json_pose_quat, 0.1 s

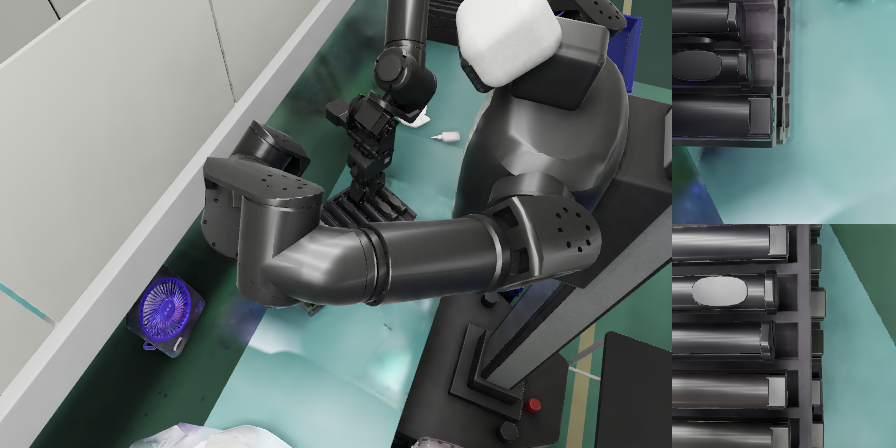R 285 -38 185, 0 0 -100, -47 -88 0, 26. L 365 170 191, 0 0 -100, 47 88 0, 26. Camera 94 573 1024, 23 -51 -83, -92 -39 -1
{"right": {"position": [0.285, -0.038, 0.185], "rotation": [0.000, 0.970, -0.244, 0.001], "gripper": 0.026}, "left": {"position": [0.365, 0.170, 0.191], "rotation": [0.001, -0.241, -0.970, 0.002], "gripper": 0.026}}

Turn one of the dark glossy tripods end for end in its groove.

{"right": {"position": [0.284, -0.037, 0.185], "rotation": [-0.001, 0.970, -0.243, -0.001]}, "left": {"position": [0.361, 0.171, 0.195], "rotation": [0.003, -0.242, -0.970, 0.001], "gripper": 0.012}}
